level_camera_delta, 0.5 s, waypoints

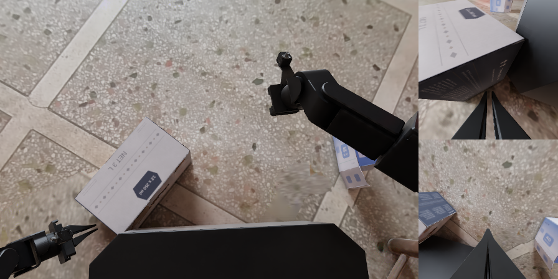R 196 728 265, -19 98 7, 97 18 19, 0. L -281 846 -41, 75 56 35, 41 1 -91, 8. Camera 950, 3 97 24, 100 -4 0

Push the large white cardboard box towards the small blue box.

R500500500500499500500 L538544521499499500492
